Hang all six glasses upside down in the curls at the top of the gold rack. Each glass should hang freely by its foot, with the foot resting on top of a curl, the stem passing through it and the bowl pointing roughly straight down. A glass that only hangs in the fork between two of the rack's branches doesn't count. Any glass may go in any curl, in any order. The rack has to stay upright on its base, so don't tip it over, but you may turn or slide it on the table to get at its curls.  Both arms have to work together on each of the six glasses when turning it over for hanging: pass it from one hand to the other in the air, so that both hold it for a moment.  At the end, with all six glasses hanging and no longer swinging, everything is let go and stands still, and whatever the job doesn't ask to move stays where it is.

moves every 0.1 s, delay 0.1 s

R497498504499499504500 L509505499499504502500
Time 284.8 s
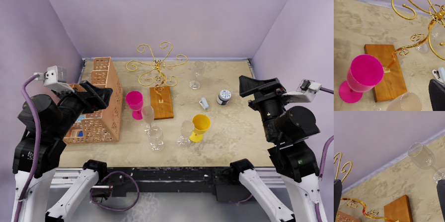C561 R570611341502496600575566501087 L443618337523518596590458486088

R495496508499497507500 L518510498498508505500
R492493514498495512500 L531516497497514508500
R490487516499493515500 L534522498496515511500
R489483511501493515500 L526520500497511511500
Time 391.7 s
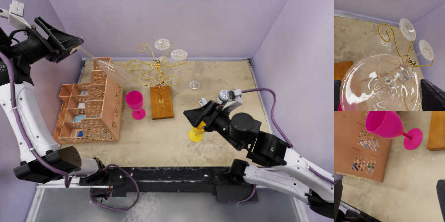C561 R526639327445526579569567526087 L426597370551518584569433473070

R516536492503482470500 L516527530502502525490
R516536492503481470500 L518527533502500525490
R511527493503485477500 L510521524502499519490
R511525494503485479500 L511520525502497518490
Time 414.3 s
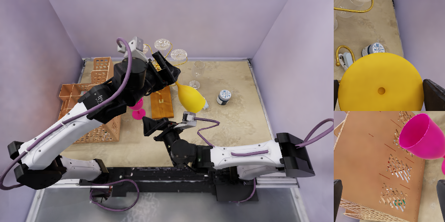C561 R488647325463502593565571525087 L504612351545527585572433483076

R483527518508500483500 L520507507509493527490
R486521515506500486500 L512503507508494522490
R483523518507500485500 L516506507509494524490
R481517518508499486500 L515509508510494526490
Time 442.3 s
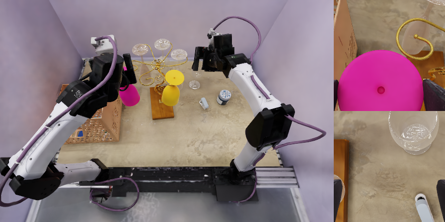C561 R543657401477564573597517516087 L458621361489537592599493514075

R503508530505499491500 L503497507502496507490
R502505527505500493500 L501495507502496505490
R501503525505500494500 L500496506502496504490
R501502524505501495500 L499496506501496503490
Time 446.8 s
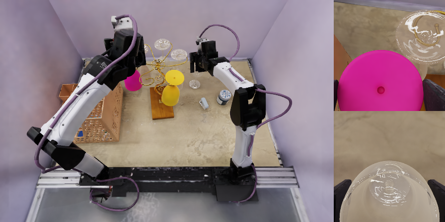C561 R543679422486564575598501518069 L462621381483538591598502518075

R500461495 L498502486502501500490
R501466489497499501490 L500504484
R502470485496500501490 L501505483500499501490
R503472481496501503490 L503507486
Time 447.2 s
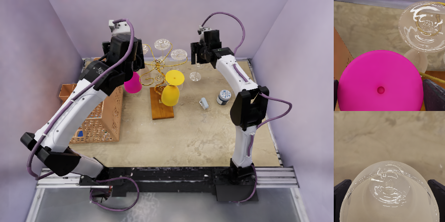C561 R543665424485561577598501518069 L462621377484536592599501516075

R503469479497501504490 L505510489497498502490
R504465476498502506490 L508514494496498503490
R504456473501502508490 L511516499496499503490
R504447470504503510490 L511517503498499502490
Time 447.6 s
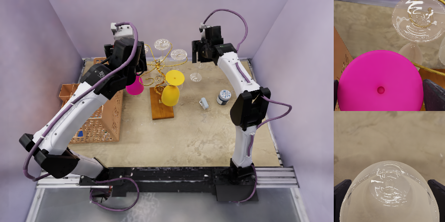C561 R543663421485565574599504516069 L464620374484536592599500517075

R505441469506504511490 L511516505
R504449474506503509490 L508512504500499500490
R504462475503502508490 L505512504
R503477477501501507490 L504515504500499499490
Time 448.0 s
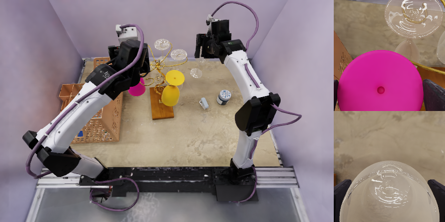C561 R544648416484559579599511512069 L466622374483536592598501517075

R504485478499501506490 L503516503
R504484478499501506490 L502514502500500499490
R503480481501500505490 L502509501
R502478482502500505490 L501508501
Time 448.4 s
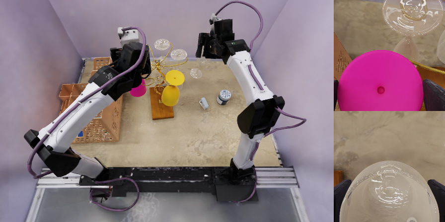C561 R545647413484560579598515509069 L467625375483536592598501518075

R502479482502500504490 L501506500
R502480482502500504490 L500507500
R502481481501500504490 L500507500
R502483482501499504490 L500507500
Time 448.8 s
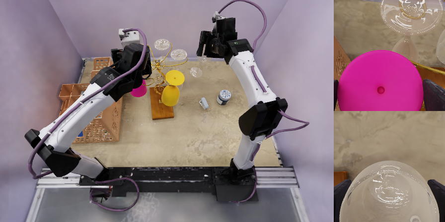C561 R546643411483558580598517508069 L467626375483536592598501518075

R502485483501499503490 L500505500
R502487485501499503490 L501504499
R502488486 L501504499
R501489487 L500504498
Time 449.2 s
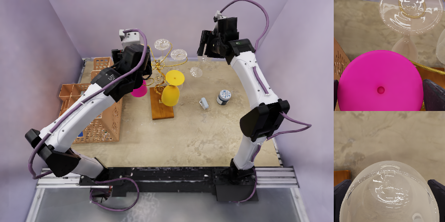C561 R546642410483558580598519507069 L468626375483536592598501518075

R501489488 L500504499
R501489489 L500503499
R501491493
R500497497
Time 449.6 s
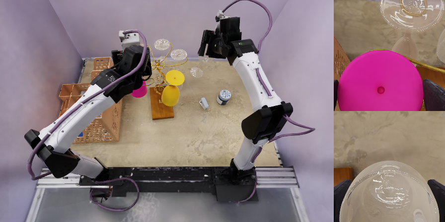C561 R546639407482557580598520508069 L467627375483535592598501518075

R500504501
R499507503
R499507503
R500506503
R500506503
R499506503
R500506503
R500506502
R499505502
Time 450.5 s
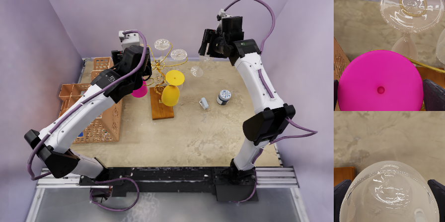C561 R546638406481556581597521508069 L467627375483535592598500518075

R499504502
R499503501
hold
hold
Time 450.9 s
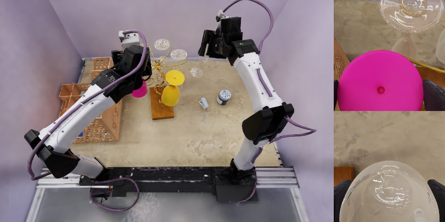C561 R546639407481557580597521508069 L467627375483535592598500518075

R500498499
R500498500
R500498500
hold
L500501500500501500514
L500501500500500500513
L500501500500500500512
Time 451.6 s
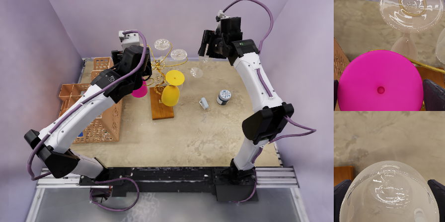C561 R546639407481557580597521508069 L468627375483535592598500518081

hold
hold
hold
hold
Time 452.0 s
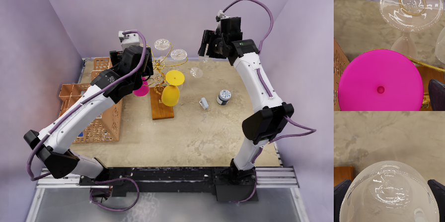C561 R546639407481557580597521508069 L468627375484535592598500518087

R502489492501501502490 L500495499
R503480484501502504490 L500490498
R505469474502504507490 L500483492500501498500
R507458466503505509490 L499476486500501495500
R508451463504506509490 L500474482500502493500
R509449461505506510490 L498479480499503489500
